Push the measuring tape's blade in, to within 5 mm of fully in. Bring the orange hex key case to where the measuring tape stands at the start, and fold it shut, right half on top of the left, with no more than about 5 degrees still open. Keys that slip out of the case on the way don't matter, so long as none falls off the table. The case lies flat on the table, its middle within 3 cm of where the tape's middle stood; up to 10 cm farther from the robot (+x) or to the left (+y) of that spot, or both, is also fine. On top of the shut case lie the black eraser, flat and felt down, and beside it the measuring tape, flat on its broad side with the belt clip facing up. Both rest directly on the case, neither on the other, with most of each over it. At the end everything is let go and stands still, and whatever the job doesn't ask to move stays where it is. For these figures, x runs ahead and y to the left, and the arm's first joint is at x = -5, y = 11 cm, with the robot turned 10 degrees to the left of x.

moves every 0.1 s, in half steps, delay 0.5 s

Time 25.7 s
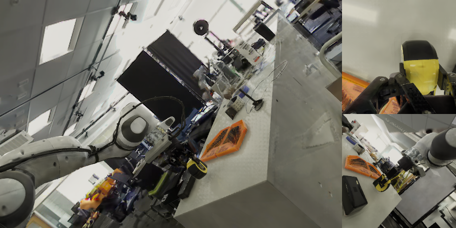C504 R459571454499600503408498539044e395478353

R508508517493504495490
R510514510493502495490
R510514510493500495490
R512508510495500495490
R514506509495500495490
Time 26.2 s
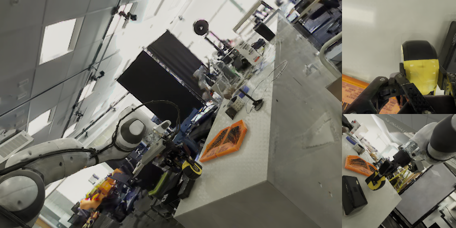C504 R454571461498600503411497545044e395480357

R516508509497500495490
R516510509497500495490
R516508509497498495490
R516504509497498495490
R516500509499498494490
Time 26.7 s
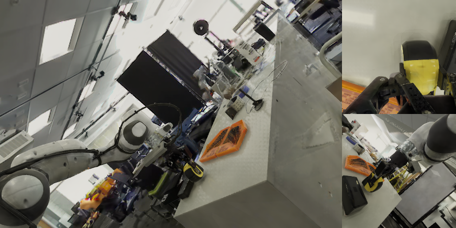C504 R453574462498600501411497546044e395481359

R516498509499498494490
R516498509499498494490
R516498509499498494490
R516498509497498495490
R514500507497498495490
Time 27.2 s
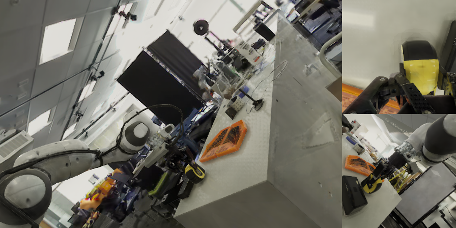C504 R453576462497600500411498546044e396482360

R511500504
R506498499
R503498495
R501498494
R498498492
R496498493
R495498495
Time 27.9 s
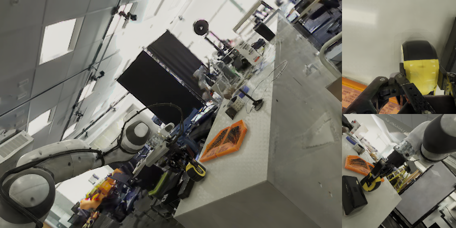C504 R454576464500600500411500545044e396483361

R495498495
R497498497
hold
hold
hold
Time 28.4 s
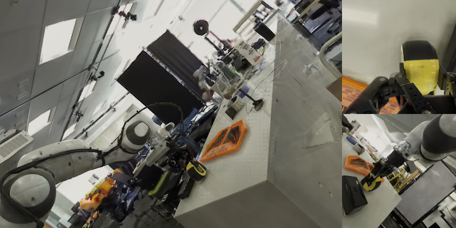C504 R455576463500600499411500545044e396483361

R500498498500500500526
R500498498500500500526
R500498498500500500526
R497500497500500500519
R497506495500500500510
R497510495
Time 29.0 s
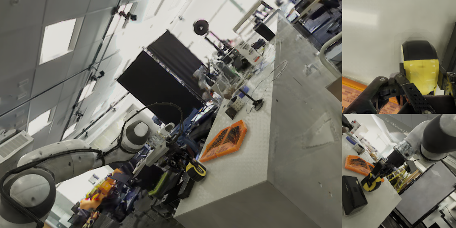C504 R455576463500600499411500546044e396483361

R497512495
R497510497
R498508498
hold
hold
